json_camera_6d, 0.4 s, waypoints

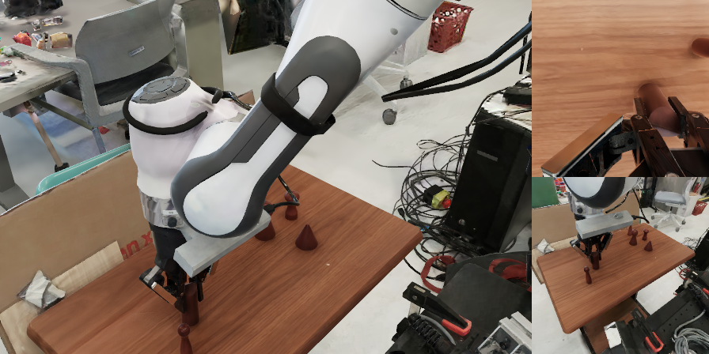R -114 179 874, 2 82 57, -68 43 -59, 27. Camera 703, 0 -81 -58
{"arm": {"position": [-0.114, 0.179, 0.874], "rotation": [0.733, 0.378, -0.565, -0.680, 0.432, -0.592], "gripper": 0.027}}

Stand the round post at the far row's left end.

{"arm": {"position": [-0.114, 0.145, 0.847], "rotation": [0.721, 0.404, -0.563, -0.692, 0.416, -0.589], "gripper": 0.000}}
